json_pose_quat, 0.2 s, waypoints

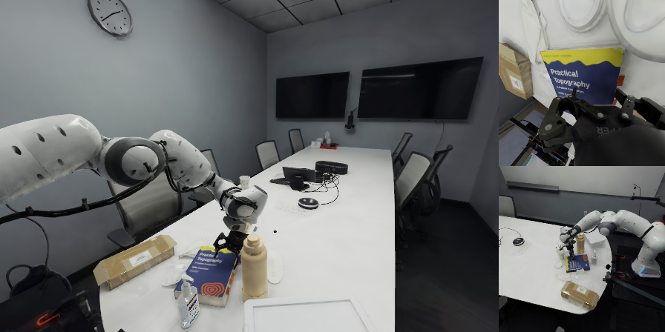R 613 -70 48, -36 31 -88, 24 -88 -40, 88. Camera 99 -537 662, 81 52 -28, 54 -84 -2
{"arm": {"position": [0.613, -0.070, 0.048], "rotation": [0.186, -0.957, -0.156, 0.156], "gripper": 0.088}}

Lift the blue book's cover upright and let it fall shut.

{"arm": {"position": [0.609, -0.060, 0.077], "rotation": [0.185, -0.957, -0.168, 0.151]}}
